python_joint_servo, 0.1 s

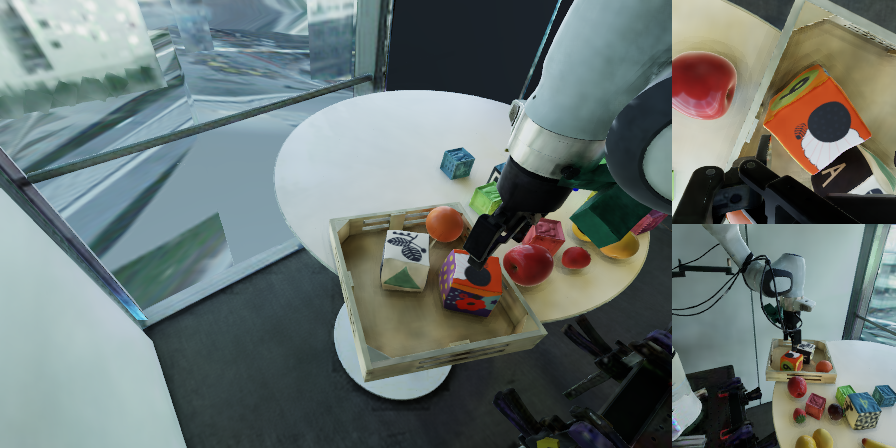R joints 9 -4 2 -147 0 143 10, 437 81 144, -1 -2 -100, 0 100 -2, 87. Camera 323 445 518, 57 -39 -72, -56 -83 0
arm.servo_j([0.151, -0.069, 0.035, -2.567, 0.001, 2.498, 0.172])
arm.gripper.move(0.087)

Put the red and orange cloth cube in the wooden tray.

arm.servo_j([0.158, -0.031, 0.023, -2.555, 0.024, 2.538, -0.113])
arm.gripper.move(0.088)
